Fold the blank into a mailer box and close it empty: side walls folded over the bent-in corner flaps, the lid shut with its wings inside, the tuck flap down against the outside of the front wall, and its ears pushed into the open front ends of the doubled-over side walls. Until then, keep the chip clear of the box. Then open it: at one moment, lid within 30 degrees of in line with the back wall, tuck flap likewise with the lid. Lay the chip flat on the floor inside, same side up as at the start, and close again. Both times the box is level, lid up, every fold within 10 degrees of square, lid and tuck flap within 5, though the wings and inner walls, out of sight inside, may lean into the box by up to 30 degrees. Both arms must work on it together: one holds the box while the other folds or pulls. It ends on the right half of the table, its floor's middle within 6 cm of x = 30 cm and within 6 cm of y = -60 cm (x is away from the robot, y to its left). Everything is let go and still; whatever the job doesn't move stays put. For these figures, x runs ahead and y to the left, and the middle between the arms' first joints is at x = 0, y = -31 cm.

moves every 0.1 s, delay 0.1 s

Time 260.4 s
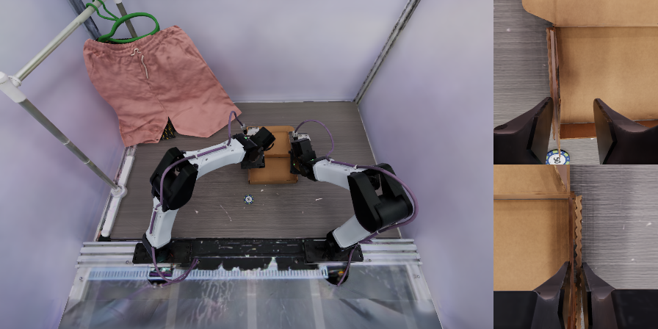C560 R551709366501578563600498502008 L508701363504588547600493504042

L517499505502500493500
L515502504501500494500
L515504504501501495500
L516507503501501496500
L514508502500501496500
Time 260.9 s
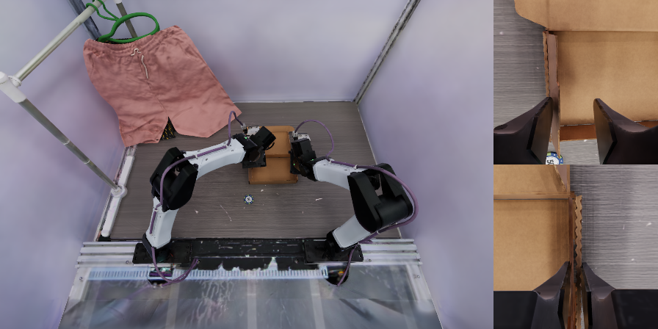C560 R551709366501578563600498502008 L509700364506587548599490505042

L513508500500501497500
L509501501
L504495502501501499500
L499494503504501502495
L494494505507501505495
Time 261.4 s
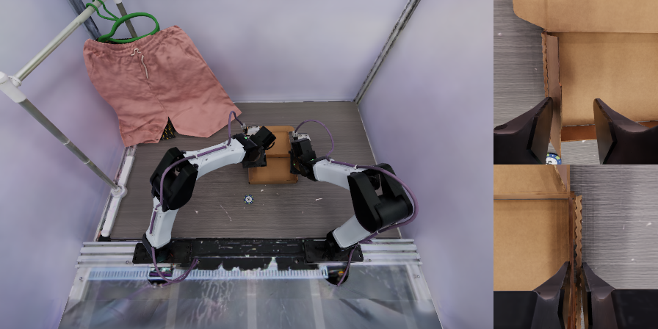C560 R551709366501578563600498502008 L509700364507587548599490505041

L490494504509500507500
L488494503510501508500
L492492503510501507500
L495490504510502506500
L496490505510502505500
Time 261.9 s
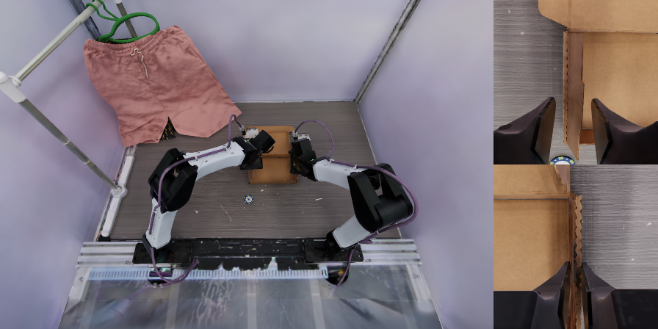C560 R551709366501578563600498502008 L504701364498585553600499506037

L495492504510502505500
L498492504508502503500
L502491504506502501500
L506491504505502499500
L506492504504502499500
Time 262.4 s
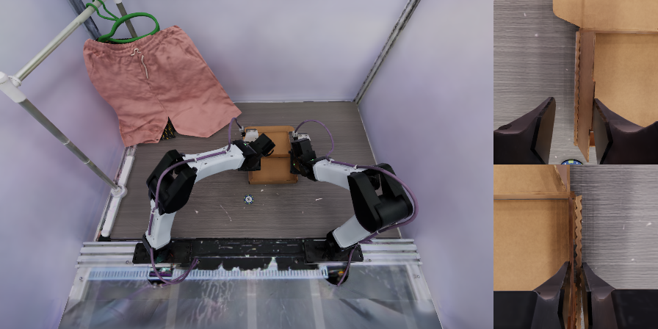C560 R551709366501578563600498502008 L502701363494582556600504505037

L506492504504502499500
L506492504504502499500
L506492504504502499500
L506492504504502499500
L506492503504502499500
L504493503503501499500
L502495502
L500499502
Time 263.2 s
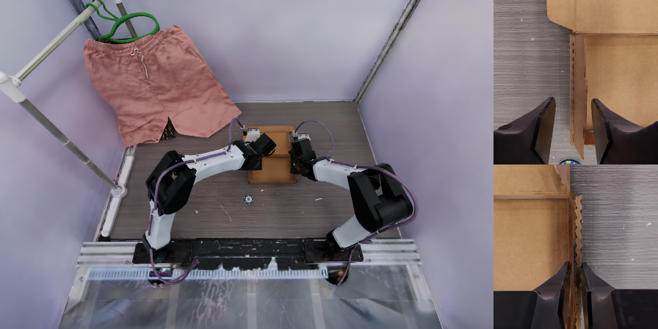C560 R551709366501578563600498502008 L503699364496580559600503503037

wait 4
L505501501500500497500
L510501501500500494500
L514500501500500492500
L517500501499500491500
L520503499498500490500
